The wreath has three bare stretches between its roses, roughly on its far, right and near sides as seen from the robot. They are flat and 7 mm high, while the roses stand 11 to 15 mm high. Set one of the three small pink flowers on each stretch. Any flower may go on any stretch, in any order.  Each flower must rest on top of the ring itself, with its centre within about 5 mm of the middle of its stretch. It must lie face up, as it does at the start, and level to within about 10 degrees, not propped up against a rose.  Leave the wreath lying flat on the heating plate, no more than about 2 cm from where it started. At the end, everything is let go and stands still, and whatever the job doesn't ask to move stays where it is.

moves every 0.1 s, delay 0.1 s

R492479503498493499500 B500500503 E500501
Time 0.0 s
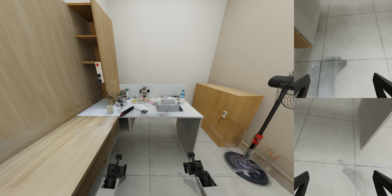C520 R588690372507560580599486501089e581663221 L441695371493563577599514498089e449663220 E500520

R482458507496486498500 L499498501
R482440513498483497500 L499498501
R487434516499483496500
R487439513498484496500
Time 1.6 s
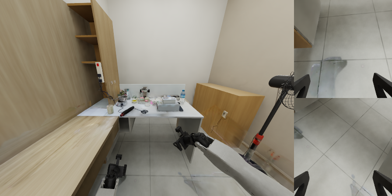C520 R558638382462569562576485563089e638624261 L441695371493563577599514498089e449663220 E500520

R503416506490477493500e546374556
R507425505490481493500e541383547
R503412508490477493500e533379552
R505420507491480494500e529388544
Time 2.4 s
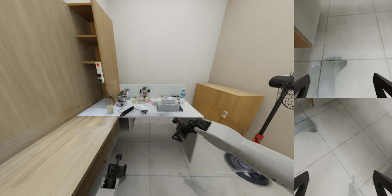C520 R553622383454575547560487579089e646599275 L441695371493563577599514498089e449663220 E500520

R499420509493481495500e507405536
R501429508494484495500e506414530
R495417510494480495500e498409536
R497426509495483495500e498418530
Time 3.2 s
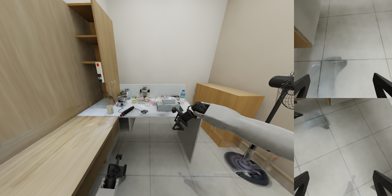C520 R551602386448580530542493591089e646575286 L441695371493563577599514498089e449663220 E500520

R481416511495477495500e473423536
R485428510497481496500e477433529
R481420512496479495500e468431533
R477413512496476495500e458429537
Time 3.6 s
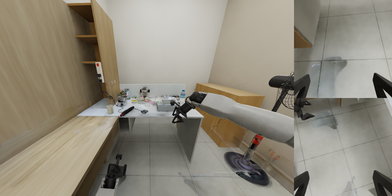C520 R547589387445582518527497596089e641562293 L441695371493563577599514498089e449663220 E500520

R480428511498481496500e464442530
R476425511497479495500e457442531
R482445508499485496500e466458522
R487466507501492497500e479475513
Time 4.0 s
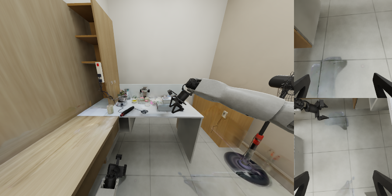C520 R542568390445584502507501600089e633549301 L441695371493563577599514498089e449663220 E500520

R493488503
R498503499
R501509500
R501505500
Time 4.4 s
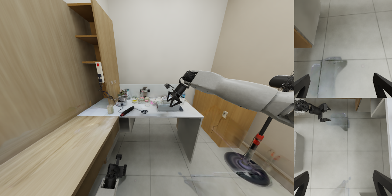C520 R539564391446584502504500600089e629543303 L441695371493563577599514498089e449663220 E500520

hold
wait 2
B505498500
B509496499
B514495500
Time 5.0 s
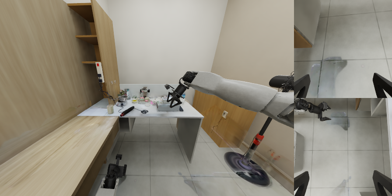C520 R539565391447585502504500600089e629544304 L441695371493563577599514498089e449663221 E500520

B517493500
B519492500
B519492500
B519492500
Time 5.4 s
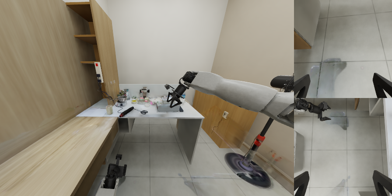C518 R539557390447585502503500600089e629536303 L441687369493563577599514498089e449655219 E500520

B519492500
B519492500
B519492500
B519492500
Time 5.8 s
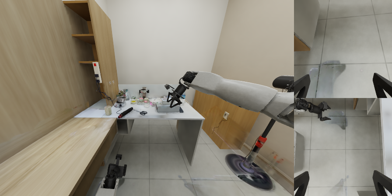C519 R539556388447585502504500600089e628535300 L440686368493563577599514498089e448654217 E500520

B519492500
B520492500
B520492500
B520491500
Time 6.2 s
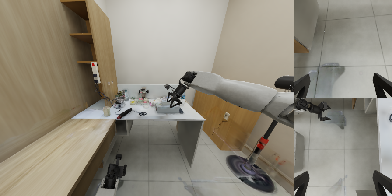C519 R540561388447585502503500600089e630540301 L442691367493563577599514498089e451659217 E500520

B519491500
B519491500
B519492500
B519492500
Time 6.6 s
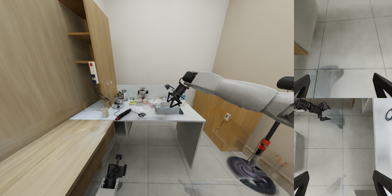C520 R540561388447585501502500600089e630541302 L442692367492563577599514499089e452660217 E500520

B519492500
B519492500
B519492500
B519492500
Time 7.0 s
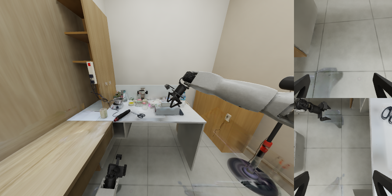C519 R540560389447585501502500600089e632539303 L442690367492563577599514499089e453658217 E500520

B519492500
B519492500
B519492500
B519492500
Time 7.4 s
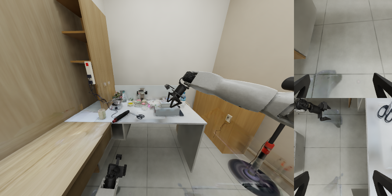C519 R538560389447585502504500600089e628539301 L440690369493563577599514498089e447659218 E500520

B519492500
B520492500
B520491500
B520491500
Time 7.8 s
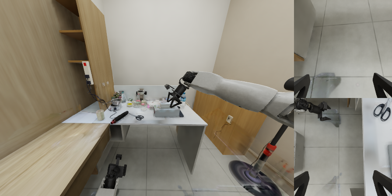C519 R537564390447585501501500600089e629543305 L439694368491563577599514500089e451662217 E500520

B519491500
B519492500
B519492500
B519492500
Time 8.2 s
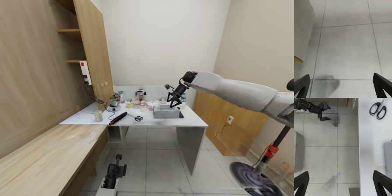C519 R539562387447585502503500600089e629541301 L441692367493563577599514498089e449660216 E500520

B519492500
B519492500
B519492500
B519492500
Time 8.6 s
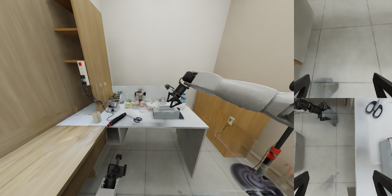C520 R543561388447585501502500600089e634540302 L445691366492563577599514499089e455659216 E500520

B519492500
B519492500
B519492500
B519492500
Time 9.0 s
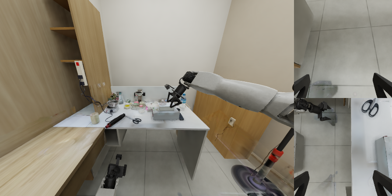C519 R538563386447585501502500600089e629542300 L440693364492563577599514500089e451662213 E500520

B520492500
B520491500
B520491500
B519491500
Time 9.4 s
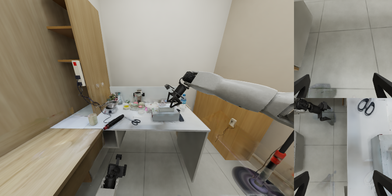C520 R543561388447585502503500600089e633540301 L444691367492563577599514499089e454660216 E500520

B519492500
B519492500
B519492500
B519492500
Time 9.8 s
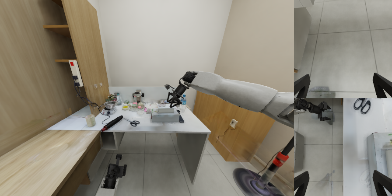C519 R539558390447585502503500600089e630538303 L441689369492563577599514498089e450657219 E500520

B519492500
B519492500
B519492500
B519492500
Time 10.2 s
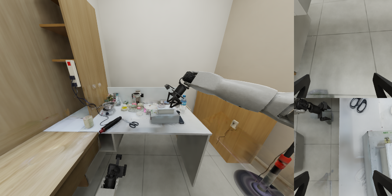C520 R540563387447585502503500600089e631542301 L442693366492563577599514499089e451661216 E500520

B519492500
B519492500
B519492500
B519492500
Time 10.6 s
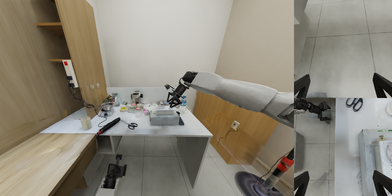C520 R540563387447585501503500600089e630542301 L441693366492563577599514499089e451661216 E500520

B520491500
B520491500
B520491500
B519492500
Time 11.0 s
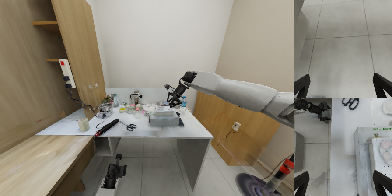C519 R540560388447585502503500600089e630539301 L442690367493563577599514498089e450659217 E500520

B519492500
B519492500
B519492500
B519492500
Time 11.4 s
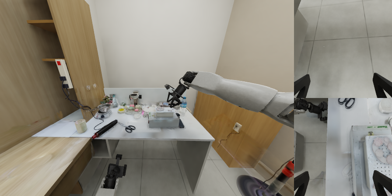C520 R540563387447585502503500600089e630542300 L442693366493563577599514498089e451662216 E500520

B519492500
B519492500
B519492500
B519492500
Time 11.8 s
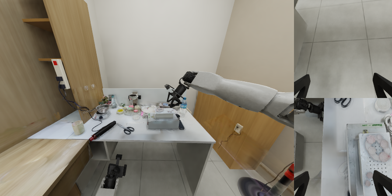C520 R535561389447585502503500600089e625540303 L437691369493563577599514498089e445659218 E500520

B519492500
B519492500
B519491500
B520491500
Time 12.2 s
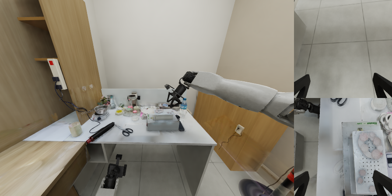C520 R540563387447585502504500600089e629542299 L441693368493563577599514497089e448661217 E500520

B520491500
B520492500
B519492500
B519492500
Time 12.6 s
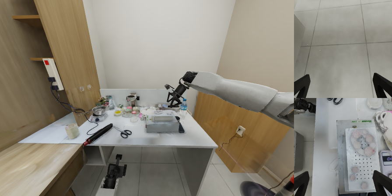C521 R540564386447585501502500600089e631543300 L441694364492563577599514499089e452663214 E500520

B519492500
B519492500
B519492500
B519492500
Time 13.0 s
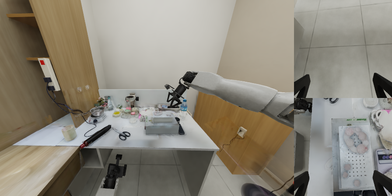C520 R538560389447585502503500600089e628539303 L439690369492563577599514498089e448659218 E500520

B519492500
B519492500
B519492500
B519492500
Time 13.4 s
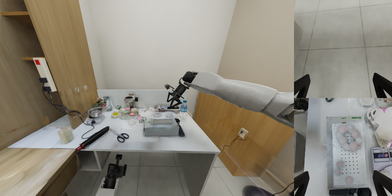C519 R537563386447585501502500600089e628543300 L439694364492563577599514499089e449662214 E500520

B519492500
B519491500
B520491500
B515493500
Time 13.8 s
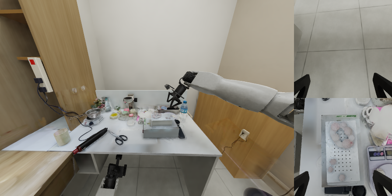C520 R543559392447585502503500600089e633538305 L445689372492563577599514498089e454658221 E500520

B510495500
B506497500
hold
hold
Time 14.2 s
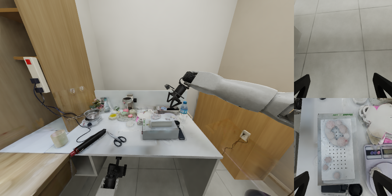C519 R539560389447585502503500600089e629539302 L441690368492563577599514498089e450658217 E500520

hold
hold
R504507496500501500460
R508514493500502501460
R512525490500502501460
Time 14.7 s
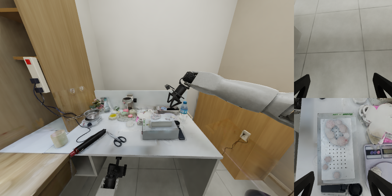C519 R540561388447585503503499600054e631540301 L441690368492563577599514498089e450658217 E500520

R512530491499502500474
R509527492498502500490
R504522495
R500518497500501500500
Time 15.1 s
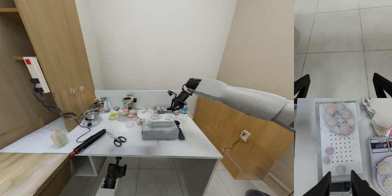C519 R544572385447585504506500600028e636545298 L441690368492563577599514498089e450658217 E500520

R499515499
R499511498
R499509499
R498508500
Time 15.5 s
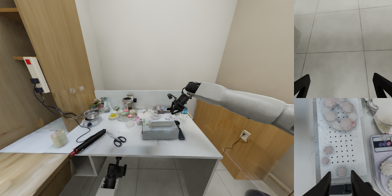C519 R544576385447585504507499600028e637547297 L441690368492563577599514498089e450658217 E500520

R498509500
R498507500
R497507500
R497507500
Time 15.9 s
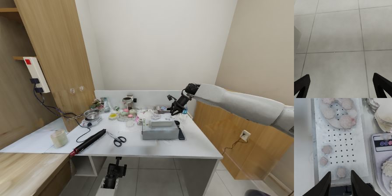C519 R544578386447585505508499600028e637548297 L441690368492563577599514498089e450658217 E500520

R497505500
R498503499
R498501499
R498501499
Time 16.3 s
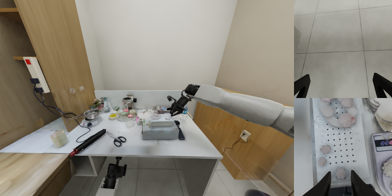C519 R544579386447585504508500600028e637549297 L441690368492563577599514498089e450658217 E500520

R497500499
R497500499
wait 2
R499503500
R498505501
R498507500
R498507500
R498506500
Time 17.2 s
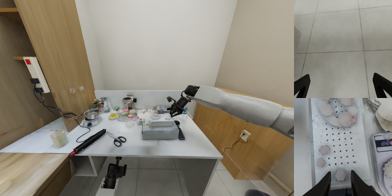C519 R544582386447585505508499600028e637550297 L441690368492563577599514498089e450658217 E500520

R498505500
R499504500
R499504500
R499503500
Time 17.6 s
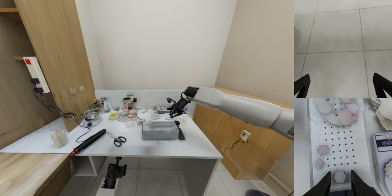C519 R543583386447585505508499600028e637551297 L441690368492563577599514498089e450658217 E500520

hold
hold
hold
hold
R500500500500501500478
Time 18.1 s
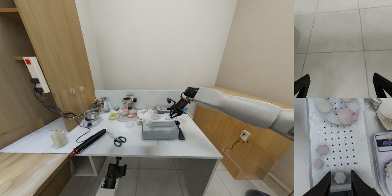C519 R543584386447585505508500600028e637551297 L441690368492563577599514498089e450658217 E500520

R500500500500501500478
R500500499499500500490
hold
hold
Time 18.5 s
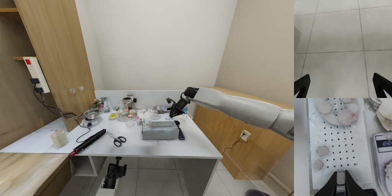C519 R543584386447584505508499600011e637551298 L441690368492563577599514498089e450658217 E500520

hold
R500495501
R500491502
R500483502
R501477503
R491472505
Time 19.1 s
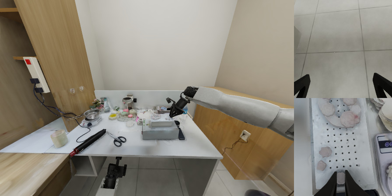C519 R543581385447585503507502600011e635549299 L441690368492563577599514498089e450658217 E500520

R481470507
R469476507
R463483507
R471490506
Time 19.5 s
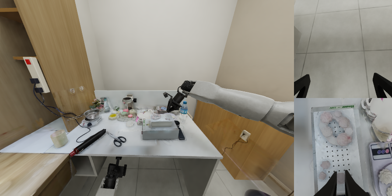C519 R533572388447585503508501600011e630546303 L441690368492563577599514498089e450658217 E500520

R472495506
R473497507
R474499508
R483498505501499500490
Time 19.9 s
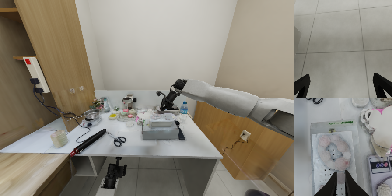C519 R523571390447585504508501600011e622545307 L441690368492563577599514498089e450658217 E500520

R486502503
R490505504e493496503
R491507505e494496503
R496505504
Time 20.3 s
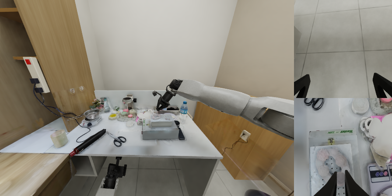C519 R519574391447585502507502600011e618544309 L441690368492563577599514498089e450658217 E500520

R496502503
R497502502
R499505503
R500503503
